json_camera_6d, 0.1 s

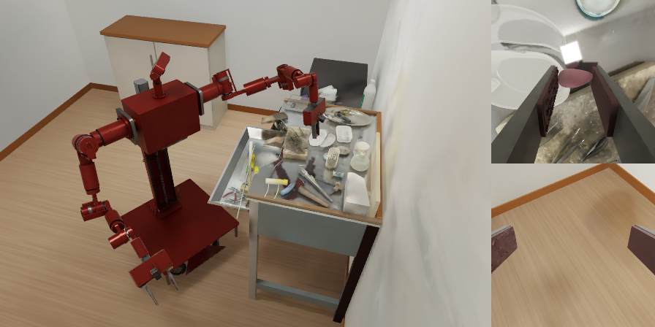R -331 550 1461, 50 87 1, -75 43 -51, 94. L 357 -147 1773, 16 82 55, -55 54 -64, 28. Base. Head 47 37. Camera 1142, 0 -75 -66
{"right": {"position": [-0.331, 0.550, 1.461], "rotation": [0.442, -0.246, -0.863, -0.747, 0.432, -0.505], "gripper": 0.094}, "left": {"position": [0.357, -0.147, 1.773], "rotation": [0.818, 0.203, -0.539, -0.553, 0.536, -0.638], "gripper": 0.028}, "base": [0.000, 0.000, 0.000], "head": [0.820, 0.645]}

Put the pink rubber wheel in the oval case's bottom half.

{"right": {"position": [-0.331, 0.550, 1.461], "rotation": [0.441, -0.246, -0.863, -0.747, 0.433, -0.505], "gripper": 0.094}, "left": {"position": [0.369, -0.166, 1.808], "rotation": [0.776, 0.230, -0.588, -0.611, 0.510, -0.606], "gripper": 0.005}, "base": [0.000, 0.000, 0.000], "head": [0.818, 0.645]}
